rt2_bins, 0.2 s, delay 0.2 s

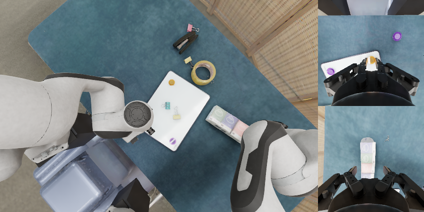R 634 -291 137, 0 1 -100, -94 -33 0, 85. L 330 37 28, -6 -1 -100, -7 100 0, 27. Camera 376 -20 841, 7 8 -99, 78 -62 0

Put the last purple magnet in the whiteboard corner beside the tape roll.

0 128 128 128 128 128 128 0 128 128 141 128 128 127 1
